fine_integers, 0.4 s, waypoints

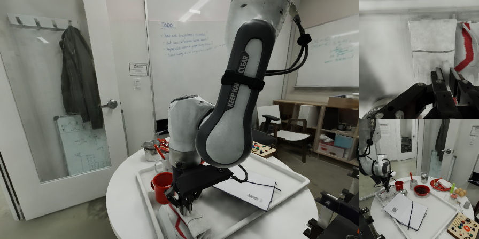R 441 302 67, -1 1 -100, 6 100 1, 9. Camera 132 481 442, 85 -46 -25, -48 -88 -3
44133,30202,6675,-866,-31327,-195,929

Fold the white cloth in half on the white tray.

44608,34366,4116,-816,-31438,35,0
